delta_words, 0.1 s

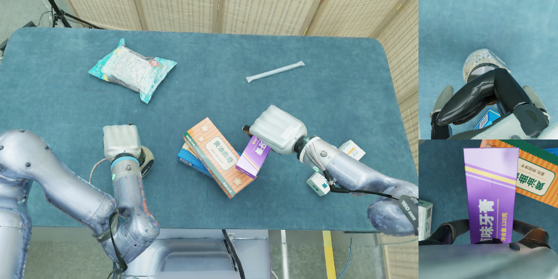R 159 623 224, 2 100 2, -85 1 53, 50, tips -6 94 117, -24 139 137, -25 77 86, -40 78 73, -56 70 69. L -182 696 217, 0 100 0, -10 0 100, 96, tips 11 69 133, 25 153 141, 32 71 98, 44 75 81, 57 70 67. Camera 822, 4 94 34, 100 -4 0

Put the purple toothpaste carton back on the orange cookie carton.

R left 64 down 19 near 2 tipnear 1 cw 2 tipleft 1 close 50t500499501 L right 0 tipaway 0 open 6t500500500i500499500
